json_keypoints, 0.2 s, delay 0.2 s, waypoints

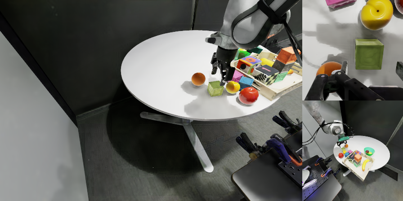R 525 49 85, 0 1 -100, -95 32 0, 85. Camera 151 536 529, 65 -25 -71, -43 -90 -8
{"arm": {"points": [525.1, 47.4, 204.6, 575.3, 32.0, 84.5, 475.3, 65.3, 84.7]}}

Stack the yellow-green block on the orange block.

{"arm": {"points": [525.3, 46.3, 173.5, 575.1, 29.7, 53.4, 475.0, 63.0, 53.6]}}
